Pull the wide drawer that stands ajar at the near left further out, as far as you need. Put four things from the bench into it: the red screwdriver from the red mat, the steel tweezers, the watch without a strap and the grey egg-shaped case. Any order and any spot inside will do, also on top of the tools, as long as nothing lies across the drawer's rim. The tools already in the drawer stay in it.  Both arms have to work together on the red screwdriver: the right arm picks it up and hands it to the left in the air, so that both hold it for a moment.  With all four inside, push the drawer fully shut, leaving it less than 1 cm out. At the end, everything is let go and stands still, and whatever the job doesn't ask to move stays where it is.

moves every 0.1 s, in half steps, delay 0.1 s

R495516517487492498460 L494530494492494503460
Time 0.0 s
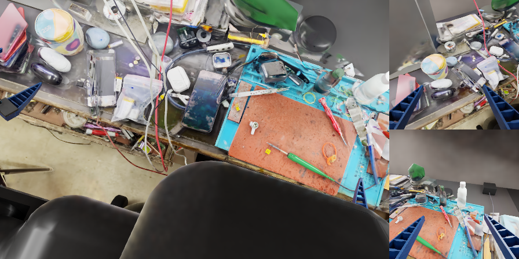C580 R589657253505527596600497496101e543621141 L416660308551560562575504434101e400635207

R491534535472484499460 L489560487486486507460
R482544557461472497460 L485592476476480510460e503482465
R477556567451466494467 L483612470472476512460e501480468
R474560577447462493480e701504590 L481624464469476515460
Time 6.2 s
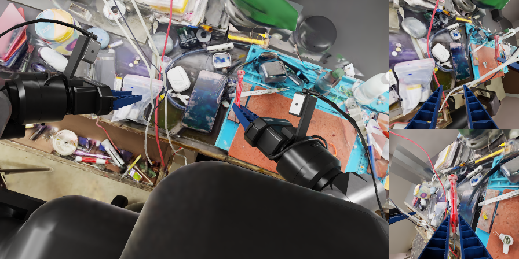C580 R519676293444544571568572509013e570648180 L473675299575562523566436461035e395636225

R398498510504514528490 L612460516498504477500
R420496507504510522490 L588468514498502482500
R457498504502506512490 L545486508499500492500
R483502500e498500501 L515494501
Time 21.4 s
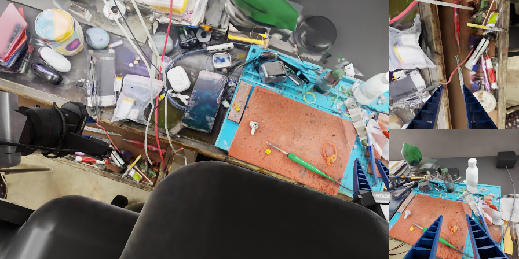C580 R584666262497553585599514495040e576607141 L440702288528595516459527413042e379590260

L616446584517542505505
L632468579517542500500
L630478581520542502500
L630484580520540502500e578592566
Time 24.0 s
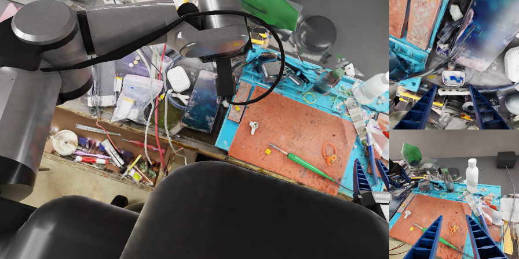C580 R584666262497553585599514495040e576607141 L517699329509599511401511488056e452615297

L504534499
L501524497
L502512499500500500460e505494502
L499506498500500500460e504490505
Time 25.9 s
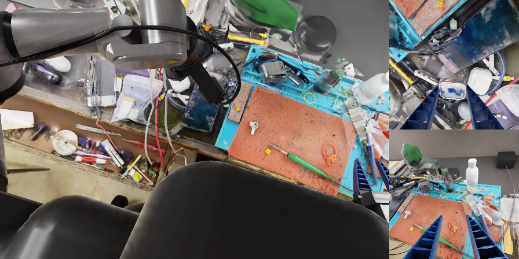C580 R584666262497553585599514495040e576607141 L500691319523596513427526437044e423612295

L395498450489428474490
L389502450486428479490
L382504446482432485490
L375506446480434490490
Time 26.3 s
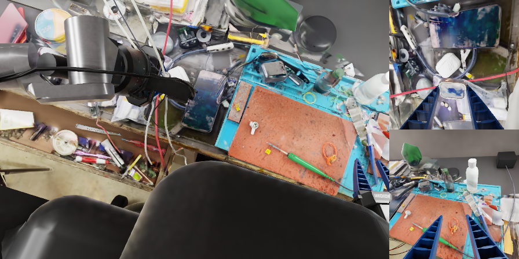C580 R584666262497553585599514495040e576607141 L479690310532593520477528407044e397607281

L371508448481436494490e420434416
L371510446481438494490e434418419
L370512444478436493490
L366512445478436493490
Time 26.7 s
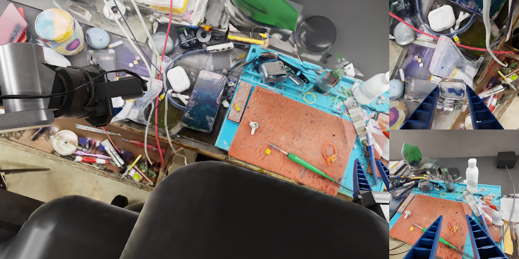C580 R584666262497553585599514495040e576607141 L453691300529593521526514404044e383592266

L368520445479438495490
L368530445479438495490
L403564460496438489490
L435596472512440487490
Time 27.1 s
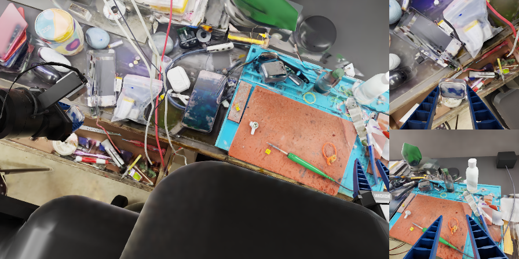C580 R584666262497553585599514495040e576607141 L429695291526594523567500425044e380576258

L477626489520448485490e454680363
L477642500518454490490e487696354
L502596525507476495490
L517550549501494497490
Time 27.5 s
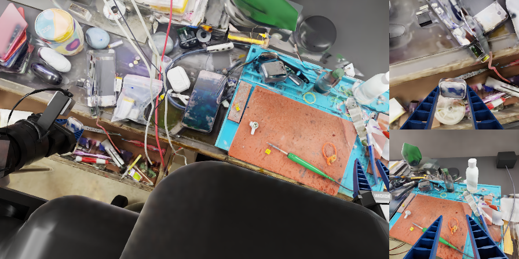C580 R584666262497553585599514495040e576607141 L424719290523589540586500449044e376602239

L515526548
L509524525e514540491
L505516509e508530480
L499504503
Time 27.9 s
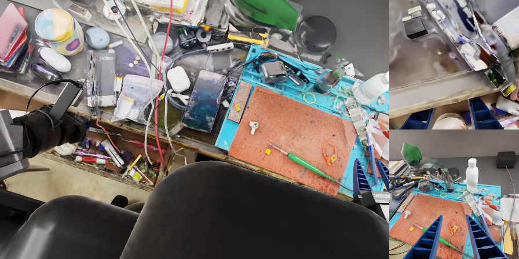C580 R584666262497553585599514495040e576607141 L427725297524588540586499449044e379612241

L496500501
L496500501
hold
hold
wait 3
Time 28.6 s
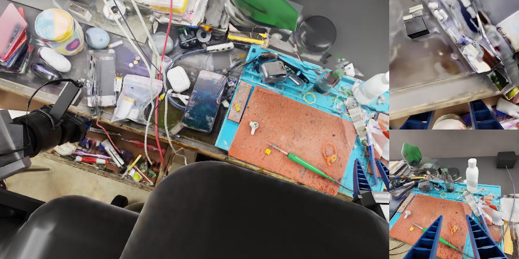C580 R584666262497553585599514495040e576607141 L427725297524588540586500450044e379613240

hold
L500500500500500500514
L500500500500500500511
L500500500500500500509
hold
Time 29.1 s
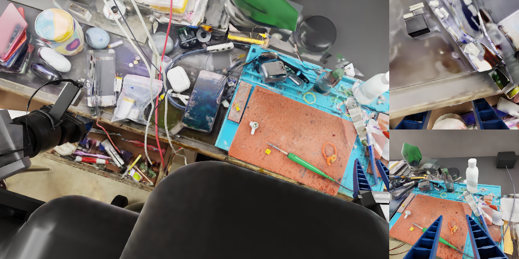C580 R584666262497553585599514495040e576607141 L426726297524588540586500450053e379613240

hold
hold
L498478488
L494458477
L498418469489500500500
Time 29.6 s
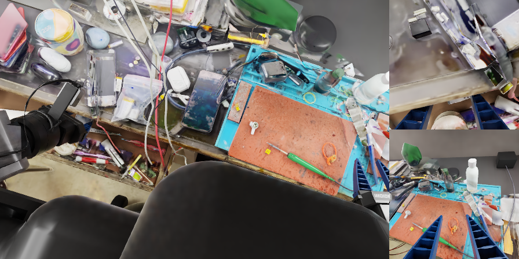C580 R584666262497553585599514495040e576607141 L426722296524588541586500450053e378609240

L501388466477498500500e479370543
L525384500469500496522e501364593
L545396525462498494522
L571418568485496495512
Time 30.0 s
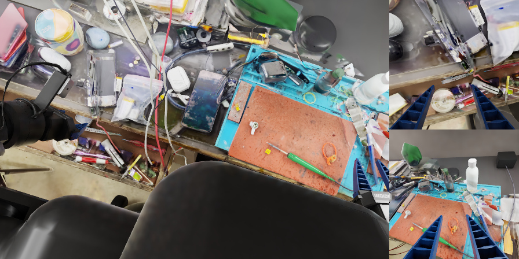C580 R584666262497553585599514495040e576607141 L429702293526593525587489452068e376590249

L590438587502492493500e510544528
L605462594511492488500
L601480594511492490500
L601488594509492490500
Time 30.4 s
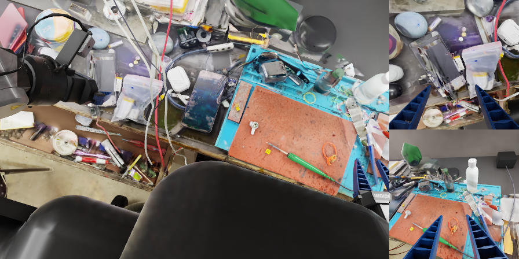C580 R584666262497553585599514495040e576607141 L446692310528592526589485457075e380597259

L604492591509492490500
L608502583513488502500e585618555
L609510576517486511500e612620560
L601514553515488514500
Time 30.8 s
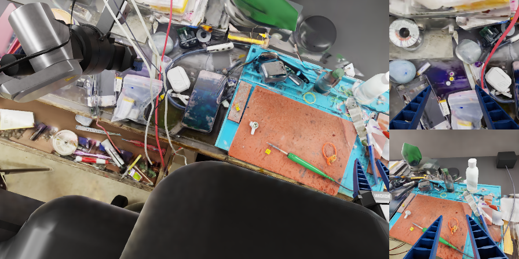C580 R584666262497553585599514495040e576607141 L465692329525589537593489464075e393618269

L579516538513490519500
L543510515507496513500
L517502500
L497504497
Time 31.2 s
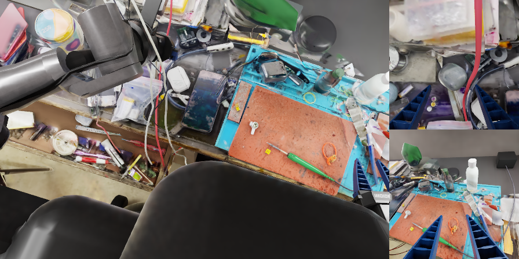C580 R584666262497553585599514495040e576607141 L478694335515588545595500469075e410630277

L499504496
L499504496
L499504496
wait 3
L504526511
L509550520
L510542518
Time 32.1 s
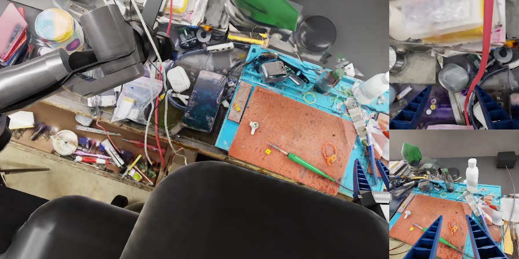C580 R584666262497553585599514495040e576607141 L478700337514588545595500469075e411632277

L508524512e519524489
L515510505e521524488
L521506493
L517508500
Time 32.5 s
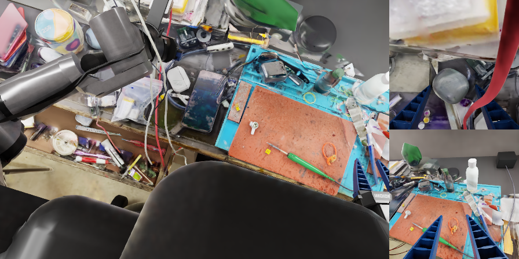C580 R584666262497553585599514495040e576607141 L481703338514588545595500469075e415636275

L510514509
L505514509
L505508507
L506502504500500500460e510512492
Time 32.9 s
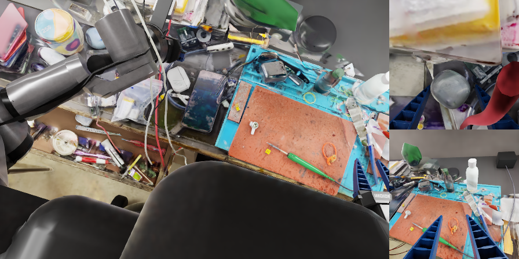C580 R584666262497553585599514495040e576607141 L482706339514588545595500469075e417637275

L505500502500500500460e508512493
L502500499499500498460
L499500503499500498460
L498500501500500500460
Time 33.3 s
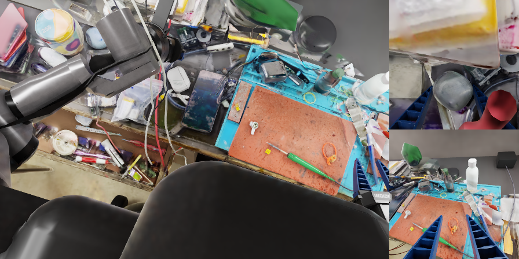C580 R584666262497553585599514495040e576607141 L483706339515588545595500469065e418638275

hold
hold
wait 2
L495478487
L489456474
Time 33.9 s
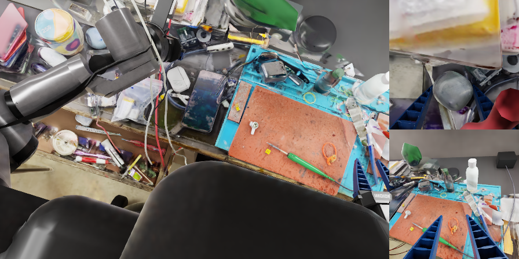C580 R584666262497553585599514495040e576607141 L482705338514589544595500469065e415637273

L456438454497502492490
L424432434493504486490
L391452426490504484490
L386468428491506482490
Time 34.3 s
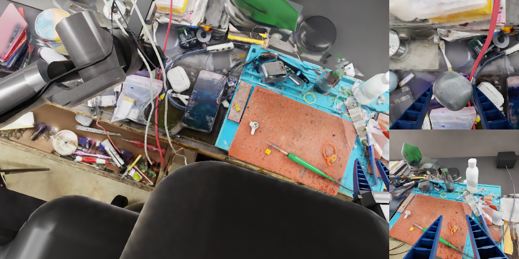C580 R584666262497553585599514495040e576607141 L469692326524589540594490466065e399628265

L375486427492506490490e393416394
L372494431493504498490e417410396
L372500432498502505490
L369506434501502515490
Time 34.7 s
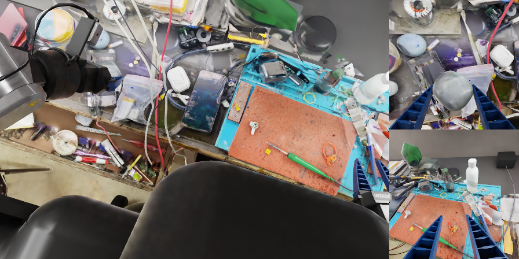C580 R584666262497553585599514495040e576607141 L444690312529589536591485462065e380611245

L369512429502502516490
L372512431502500516490
L372520431500500517490e498446410
L375526434502502516490e504458416
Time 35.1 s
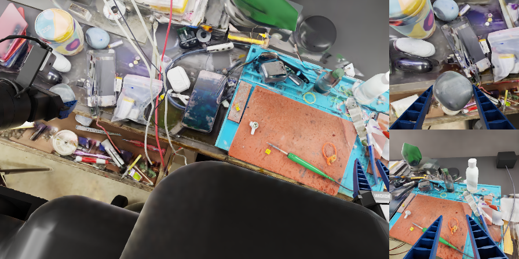C580 R584666262497553585599514495040e576607141 L422692300521591536591495460065e375597230

L404568455507492508490
L439606471510486499490
L482628496509490495490
L503632516507494495490
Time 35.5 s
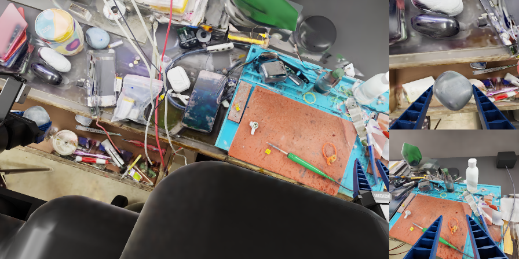C580 R584666262497553585599514495040e576607141 L404712291515589542594501465065e378603219

L520592544504498494490
L522552556
L518528551e519552525
L512524530e520542510
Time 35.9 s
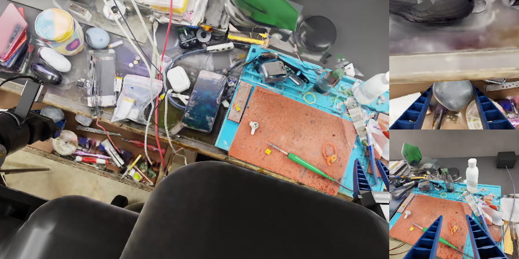C580 R584666262497553585599514495040e576607141 L407725299517588544594500465065e381617223

L505514515
L503502509
hold
hold
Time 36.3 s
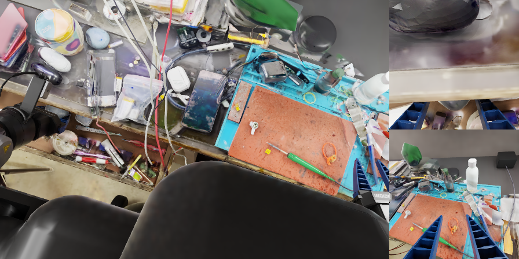C580 R584666262497553585599514495040e576607141 L408728301517588544594500465065e384622224

hold
L501500502500500500514
L501500502501500502511
L501500504501500502509
hold
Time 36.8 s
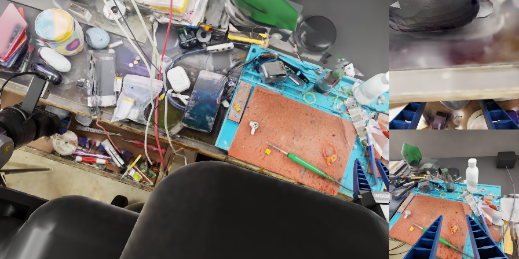C580 R584666262497553585599514495040e576607141 L408728301516588544594500465075e384622223

hold
hold
L494480489
L492462477
L484454442496498501500
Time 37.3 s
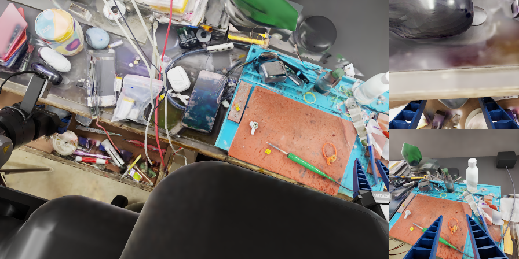C580 R584666262497553585599514495040e576607141 L408724300516588545594500466075e383618220

L479450416492498503500
L477470393487498505500
L480488388486498507500
L482496383485496505500e518464430
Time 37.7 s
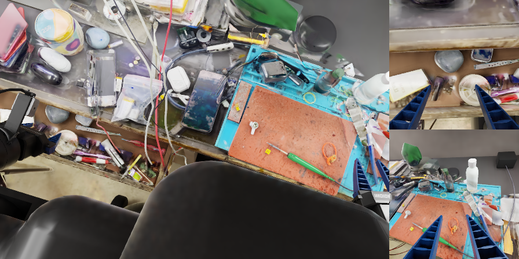C580 R584666262497553585599514495040e576607141 L405717284514591540594500467075e381609211

L485496384485496505500e520464431
L491534414489496504500
L500572445492498503500
L510566492
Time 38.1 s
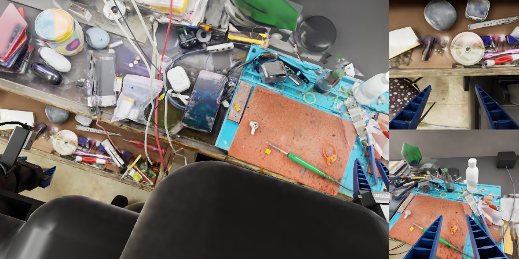C580 R584666262497553585599514495040e576607141 L402723263510594531595500469075e385607201

L517542526
L518518547506500498500
L517506547508500497500
L519500559511500496500
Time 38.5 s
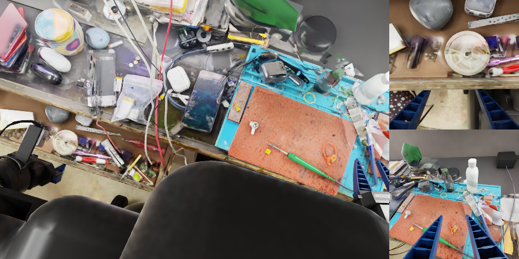C580 R584666262497553585599514495040e576607141 L405729269511594532595500469075e387615203

L527498577515500495500e515542514
L531496589518500496500e519546517
L530496587517500494500
L528496586515500495500
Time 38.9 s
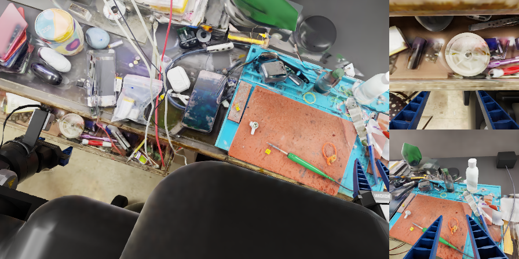C580 R584666262497553585599514495040e576607141 L409729282513591540595500469075e389622207

L528496586515500495500
L526494574511500496500
L521494559506500498500e515532524
L514498540e513526519
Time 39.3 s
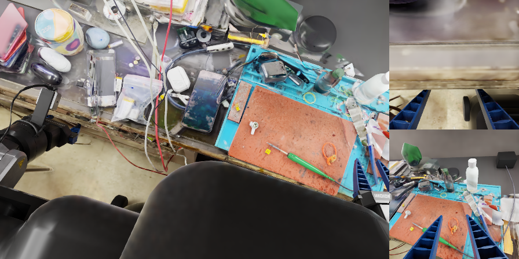C580 R584666262497553585599514495040e576607141 L414729296515587547595500469075e391628213

L511496532
L507496519
L504496511
L503498509
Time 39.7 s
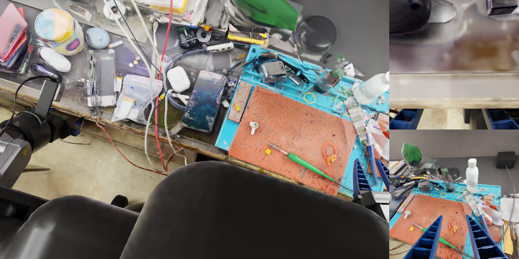C580 R584666262497553585599514495040e576607141 L415729300515587546595500469075e392631215

L503498509
L503496509
L503496509
L503496509
L503496509
L497480486
L489464463
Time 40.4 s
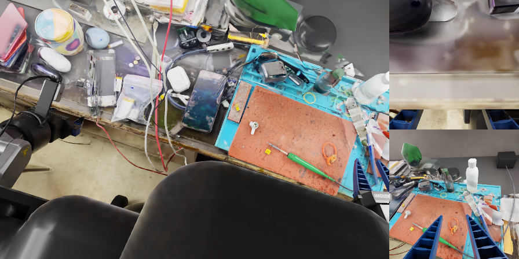C580 R584666262497553585599514495040e576607141 L415728300516587547595499469075e392630214

L476434432491500505500
L469408418481500507500
L477412440484502508500
L482434460484502508500e480448486
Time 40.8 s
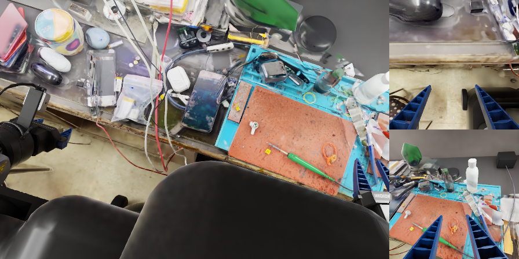C580 R584666262497553585599514495040e576607141 L412714288514590541595499470075e387618207

L493464481491500503500
L495488498
hold
hold
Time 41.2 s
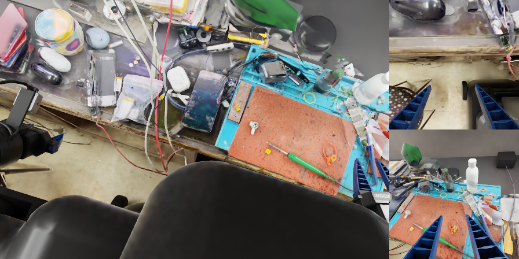C580 R584666262497553585599514495040e576607141 L410707285512593536595500469075e385613205

hold
hold
hold
hold
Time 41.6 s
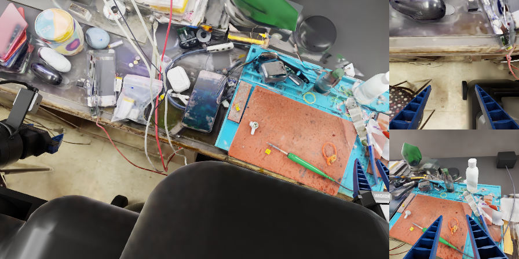C580 R584666262497553585599514495040e576607141 L410707285512593536595500469075e385613205

hold
hold
hold
hold
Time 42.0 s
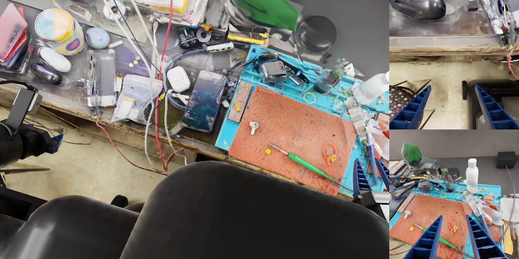C580 R584666262497553585599514495040e576607141 L410707285512593536595500469075e385613205

hold
hold
hold
hold
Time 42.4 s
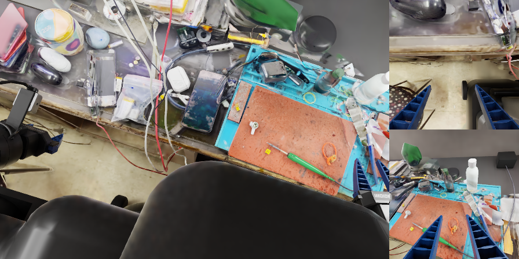C580 R584666262497553585599514495040e576607141 L410707285512593536595500469075e385613205

done
